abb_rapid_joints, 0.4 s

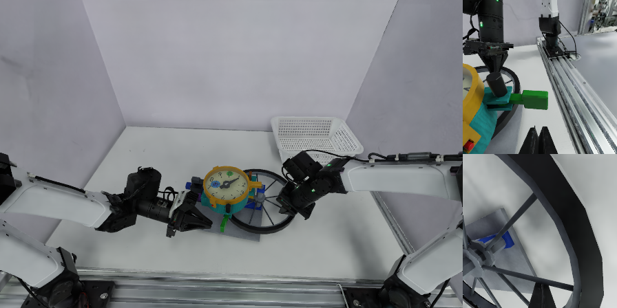R joints 43 89 52 -31 -5 77, 239 -158 72, 21 32 -92, -50 -78 -38, 0. L joints -47 82 24 36 49 21, 137 68 149, -14 -96 -26, -98 17 -7, 0. Camera -174 11 666, 75 0 -66, 2 -100 2
T_ROB_R: MoveAbsJ [42.8,89.5,52.1,-30.8,-5.0,76.9], vmax, fine, tool0;
T_ROB_R: g_MoveTo 0.0;
T_ROB_L: MoveAbsJ [-46.9,82.4,24.4,36.1,49.3,21.4], vmax, fine, tool0;
T_ROB_L: g_MoveTo 0.0;

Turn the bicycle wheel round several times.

T_ROB_R: MoveAbsJ [33.1,98.3,60.5,-32.4,-9.2,66.4], vmax, fine, tool0;
